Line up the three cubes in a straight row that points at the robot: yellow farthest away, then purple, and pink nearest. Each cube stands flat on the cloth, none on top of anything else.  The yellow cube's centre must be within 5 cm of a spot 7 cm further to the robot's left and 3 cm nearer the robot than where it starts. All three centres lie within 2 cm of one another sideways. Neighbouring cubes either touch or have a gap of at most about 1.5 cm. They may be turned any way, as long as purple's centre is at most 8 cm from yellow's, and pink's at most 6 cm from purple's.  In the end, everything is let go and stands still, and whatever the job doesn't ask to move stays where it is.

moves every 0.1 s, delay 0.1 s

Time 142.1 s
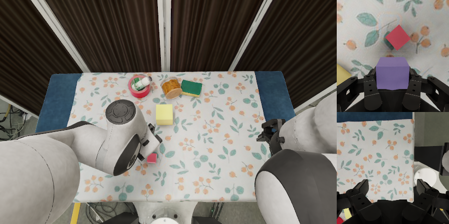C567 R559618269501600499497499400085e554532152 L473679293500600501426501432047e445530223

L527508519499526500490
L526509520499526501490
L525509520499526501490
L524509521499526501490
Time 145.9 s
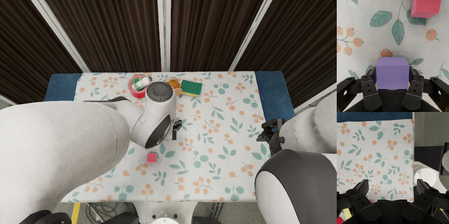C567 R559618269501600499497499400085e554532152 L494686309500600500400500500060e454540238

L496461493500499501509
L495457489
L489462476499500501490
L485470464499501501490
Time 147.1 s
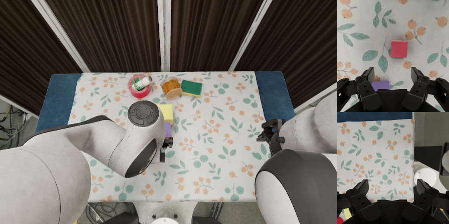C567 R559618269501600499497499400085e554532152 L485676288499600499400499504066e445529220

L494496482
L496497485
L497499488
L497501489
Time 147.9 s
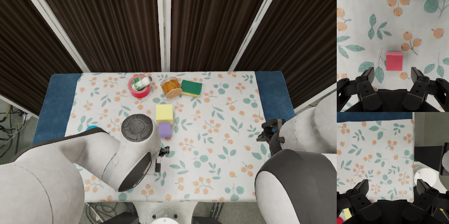C567 R559618269501600499497499400085e554532152 L482678281500600500400500505066e444528217

L499500493
L500499495
L500498496
L500498496
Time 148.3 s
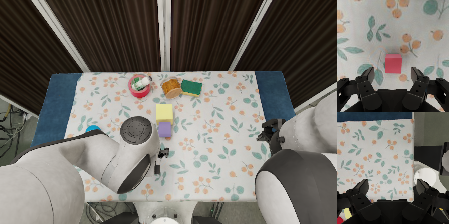C567 R559618269501600499497499400085e554532152 L482679281500600500400500505066e444528217

L500498496
L500498496
L500498497
L500497498
L500497499
L500497500
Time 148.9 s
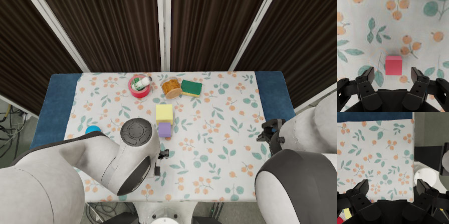C567 R559618269501600499497499400085e554532152 L482679280500600500400500505066e444528217

hold
hold
hold
hold
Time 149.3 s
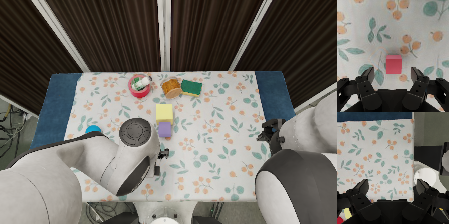C567 R559618269501600499497499400085e554532152 L482678280500600501400500505066e444528216

hold
L500511501499501500500
L500522503
L500529503499502500500
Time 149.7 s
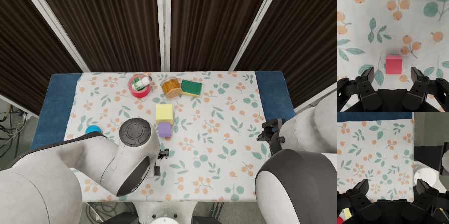C567 R559618269501600499497499400085e554532152 L482678280500600500400500504066e445528217

L500535504
L501534504
L501530505
L502524506
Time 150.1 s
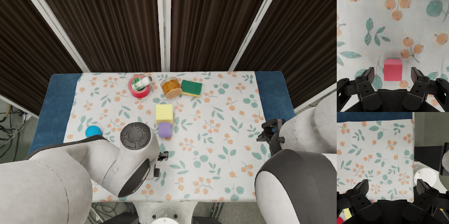C567 R559618269501600499497499400085e554532152 L481684279500600500400500505066e446530221

L503519508
L503515509500502500460
L503513509500502500460
L503511509500502501460
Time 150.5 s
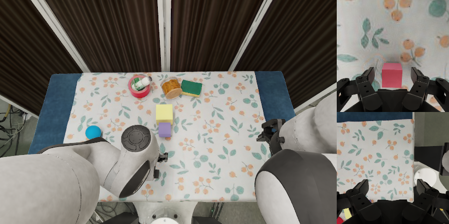C567 R559618269501600499497499400085e554532152 L481687278500600500400500505050e448531224

L503509509500502501460
L501503504500502500466
L497497498500502500468
L498488500500502500468
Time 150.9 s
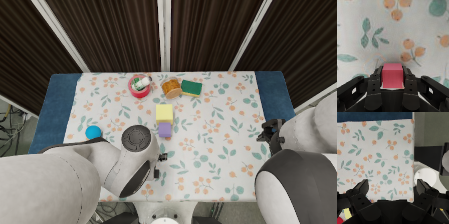C567 R559618269501600499497499400085e554532152 L481687278500600500400500505032e448531224

L499479501500502500468
L499480501
L499484501
L498491499
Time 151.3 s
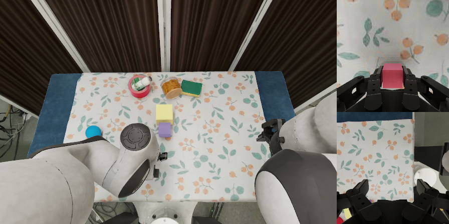C567 R559618269501600499497499400085e554532152 L481683279500600500400500505032e447530221

L498497498
L498500498
L499501499
hold
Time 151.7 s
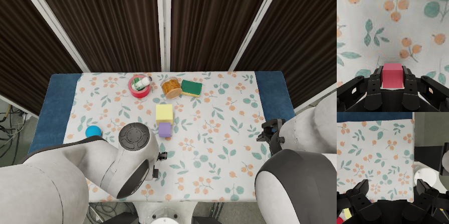C567 R559618269501600499497499400085e554532152 L481682278500600500400500506032e446529219

hold
hold
hold
L510499511500499501490
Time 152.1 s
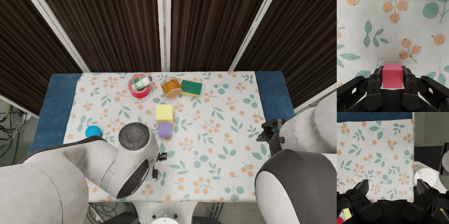C567 R559618269501600499497499400085e554532152 L481682278500600500400500507032e445529219

L520498520500498501490
L529499529500496501490
L533502533500495501490
L530507529500494501490
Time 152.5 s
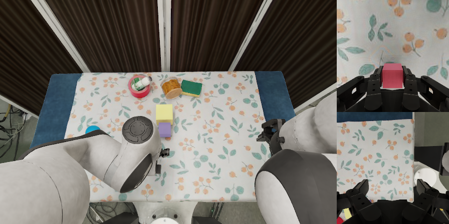C567 R559618269501600499497499400085e554532152 L484679282500600500400500506032e446529220

L526514525499495501490
L522518521499495501490
L519519519499496501490
L515517515499496501490
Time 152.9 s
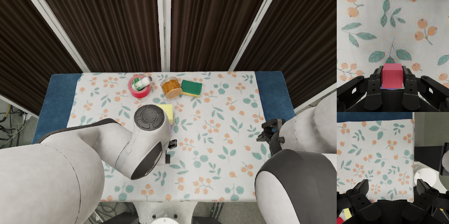C567 R559618269501600499497499400085e554532152 L490679289501600500400501503032e448531224

L513517513499496502490
L510517511500497502490
L509517510500497502490
L508517510
